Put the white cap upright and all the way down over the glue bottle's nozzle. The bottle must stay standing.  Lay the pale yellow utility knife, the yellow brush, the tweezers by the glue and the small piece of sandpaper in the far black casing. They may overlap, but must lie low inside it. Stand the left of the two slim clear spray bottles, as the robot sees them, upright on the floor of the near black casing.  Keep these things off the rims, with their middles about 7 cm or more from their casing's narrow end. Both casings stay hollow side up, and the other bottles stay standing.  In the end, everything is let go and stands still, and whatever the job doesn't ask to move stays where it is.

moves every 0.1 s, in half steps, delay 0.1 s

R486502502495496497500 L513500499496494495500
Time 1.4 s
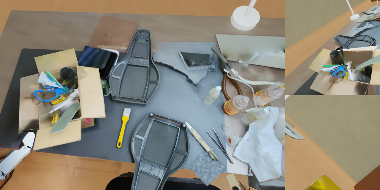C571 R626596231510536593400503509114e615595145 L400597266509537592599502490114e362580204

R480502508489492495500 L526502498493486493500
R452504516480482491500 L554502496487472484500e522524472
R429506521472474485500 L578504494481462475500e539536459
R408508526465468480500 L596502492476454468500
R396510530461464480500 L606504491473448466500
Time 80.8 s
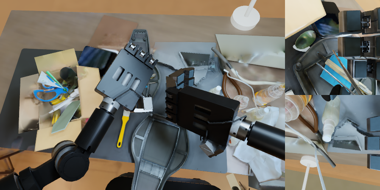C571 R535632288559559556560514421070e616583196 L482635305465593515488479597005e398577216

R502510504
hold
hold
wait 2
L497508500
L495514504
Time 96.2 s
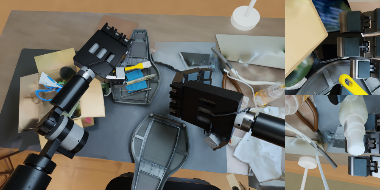C571 R536631290556560557562515423022e616582197 L466644322475597496485500599007e423581206

R423476436503488500500 L494516498
R415480430504486501500 L497514498
R416492431504488501500 L498510499
R421498432503488500500 L498506499
R433514438501490498500e474508489
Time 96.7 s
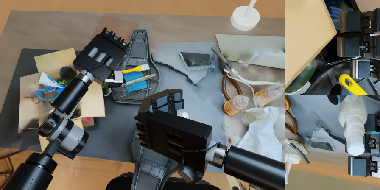C571 R513625271549558565571517432022e610584195 L465648321476597496485500599007e424580207

R444526448502492501500
R463534466
R477542477
R488532486
R493520493
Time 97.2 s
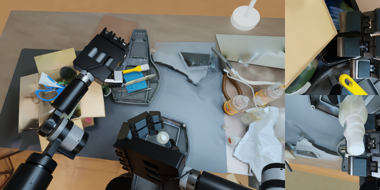C571 R504635263546557568574517435022e605586191 L465648321476597496485500599007e424580207

R497510498
Re492504490
Re492504490
hold
hold
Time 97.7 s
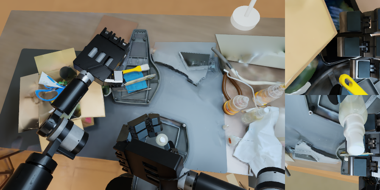C571 R503636262546558567574518435022e604587189 L465648321476597496485500599007e424580207

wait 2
R500504500 L502500501
R500510500
R500516500 L504498501500502500511
R500520500 L504500501500504500511
R501516498 L502500501500502500508
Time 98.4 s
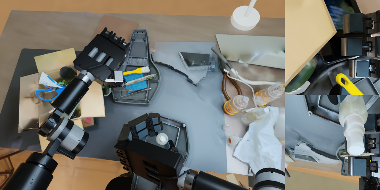C571 R503638263546557568574518435022e603587189 L465648321476597496485500599017e424580207

R500510497 L499500502500500500507
R500504500498500499510e489504488
R500502500498500499510e489504488
R500502497500500500510 L502496501
R500500500500500500508 L503494500
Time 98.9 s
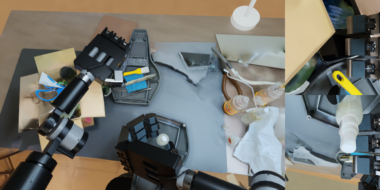C571 R503640262546558567574517435038e602588187 L466648321477597496486501599024e423580207

R500500500500500500519 L507482500
R500500500500500500518 L509470501
R500500497500500500516 L514452498
R497498498500500500510 L519438494
R490486486 L518432485499502502528
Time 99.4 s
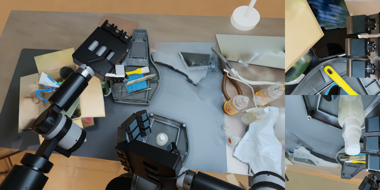C571 R503640262546558567574517435070e602588187 L470636321478598496486501599024e415581208

R484474477 L518430485499502502528
R491482489 L505464489501502506508e402474553
R488476482 L502462480497506500525
R477458467 L509444467491506496526
R493446485501492496492 L505444462490508498531
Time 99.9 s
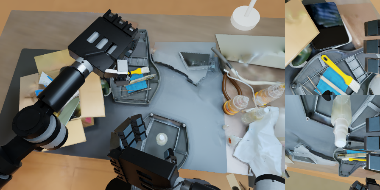C571 R499632256546558567573517434068e602587188 L475622314480598492490506599079e391574220

R511438508500486493492 L514438463489508495524
R540430540498480489494 L512444462487506494519
R561426562496474485492 L511446464487506494511
R576450556495470482492 L507462476491506496500e474444533
R588474549497468480490 L505476486494504498500e483452527
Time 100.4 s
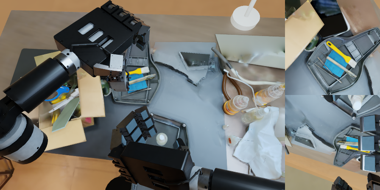C571 R507617263539555574586508449047e605581199 L478609304484597484498516599114e379560231

R602510532495464479493 L501488496
R613538520493462478490
R616550513492462477492
R615550510493460475491 Le496478512
R605556507493464478500 Le495472514
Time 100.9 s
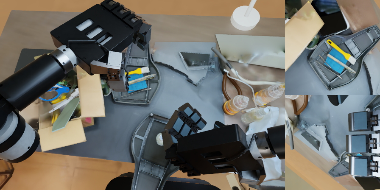C571 R535624270521552583598486483023e615572210 L479606303484597482499518598114e377555234

R590556507494468481500
R560558505495482487500
R528558502497490493500
R510544500e475512490 Le496474512
R504530498e479514488 Le498472513
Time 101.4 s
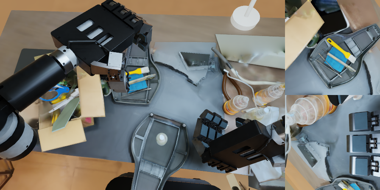C571 R554640273511553584596473504024e615568214 L479606303484597482499518598114e377552236

R500516497 L498498503
hold
hold
hold
hold
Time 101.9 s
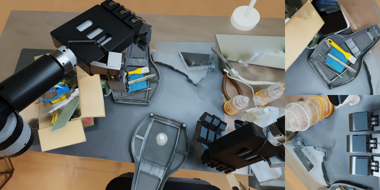C571 R553642272511553584596474505024e613569213 L479606303484597483499517598114e376549237

hold
hold
hold
hold
R501506498
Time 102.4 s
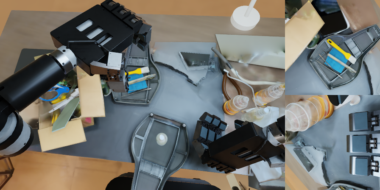C571 R553642272511553584596473505024e613570212 L479606303483597483499517598114e376549237

R501512498
R501522498
R501528498499502502500
R501526498
R500522500
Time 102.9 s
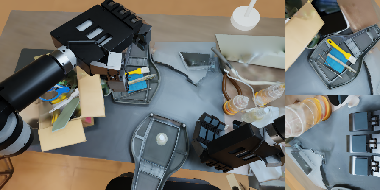C571 R553647272511553584597474503024e611570212 L479606303483597483499517598114e376549237

R498520499
R498520499
R500514500
R500508500
hold
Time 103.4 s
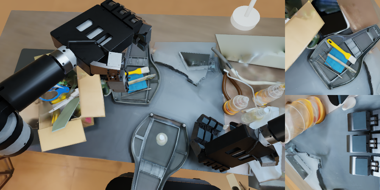C571 R553651272511554584597475504024e609571212 L479606303483597483499517598114e376549237

hold
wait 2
R500500500500500500492
R501500498500500500492
R501502498500500500496
R502502501500500500495
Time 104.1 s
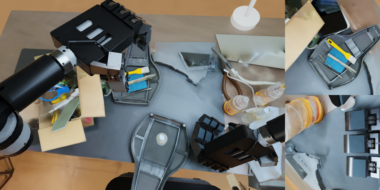C571 R552651272511554584597475504008e609571212 L479606303483597483499517598114e376549237

hold
R501500498
hold
hold
hold
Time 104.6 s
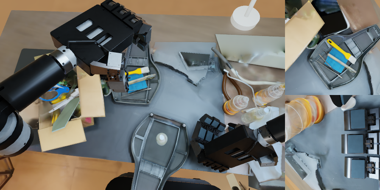C571 R552651272510554584597475504010e609571212 L479606303483597483499517598114e376549237

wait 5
R500500500500500500491
R500500500500500500491
hold
hold
hold
hold
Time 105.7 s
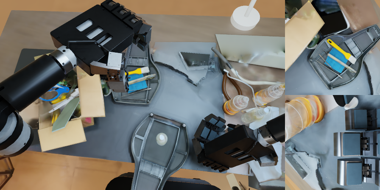C571 R552651272510553584597475504000e609571212 L479606303483597483499517598114e376549237

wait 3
R500494500
R500490500
R500478500
R500466500
R500450500
R503436500
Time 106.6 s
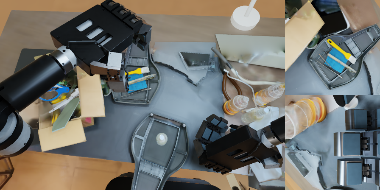C571 R553646271511554583597474504000e612571212 L479606303483597483499517598114e376549237

R505428496
R506426495
R518446485
R529466476503502500500
R528482473
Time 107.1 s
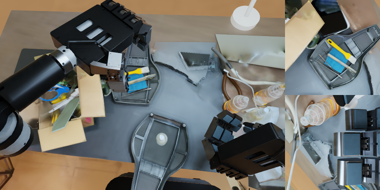C571 R555628269511553584597475503000e620569212 L479606303483597483499517598114e376549237

R521492473e520518475
R510500482e503516482
R499500492
R497500498
hold
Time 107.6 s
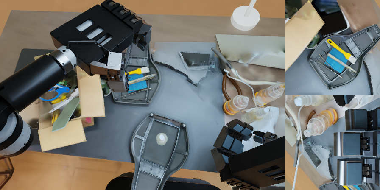C571 R559627264512553584596474503000e625572207 L479606303483597483499517598114e376549237

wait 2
R497500498
R493500495
R490500493
R487500494
R491502496
R497504498
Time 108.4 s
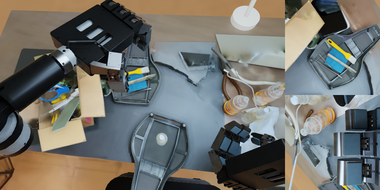C571 R557628263512553584596474503000e624573207 L479606303483597483499517598114e376549237

R498510499
R498514499
R498516499
R500516500
R500512500
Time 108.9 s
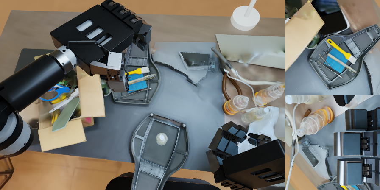C571 R557630263512553584597474502000e624574206 L479606303483597483499517598114e376549237

R500508500
Re491506496
Re491506496
hold
hold
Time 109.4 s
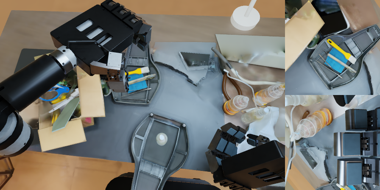C571 R557632263512553584596474502000e622575205 L479606303483597483499517598114e376549237

hold
R498502499
R498504499
R500504500
R500504500
R500504500
R500506500
